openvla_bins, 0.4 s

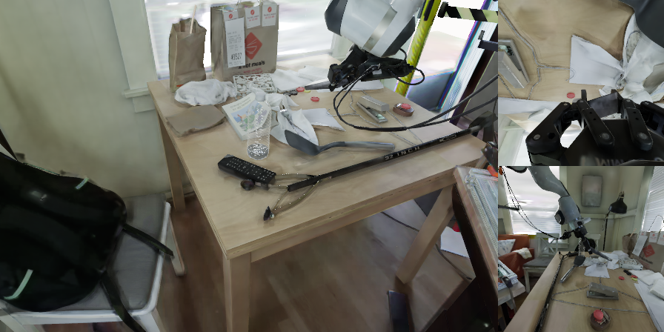R 270 -240 941, -21 42 89, -93 19 -31, 44. Camera 557, 2 -77 -63

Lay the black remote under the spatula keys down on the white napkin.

128 158 154 128 132 131 15
